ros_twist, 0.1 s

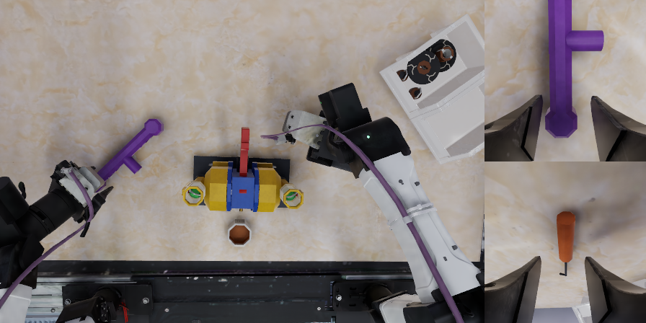R 347 -220 36, -4 -6 -100, 96 -27 -3, 48. L 283 297 61, 47 -52 -71, -73 -69 2, 52. Camera 401 23 783, -11 -3 -99, 0 -100 3

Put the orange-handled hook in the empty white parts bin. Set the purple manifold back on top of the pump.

right_twist: {linear: {x: -0.003, y: -0.005, z: -0.030}, angular: {x: 0.00, y: 0.00, z: 0.00}}
right_gripper: {position: 0.048}
left_twist: {linear: {x: 0.026, y: -0.022, z: -0.036}, angular: {x: 0.00, y: 0.00, z: 0.00}}
left_gripper: {position: 0.052}
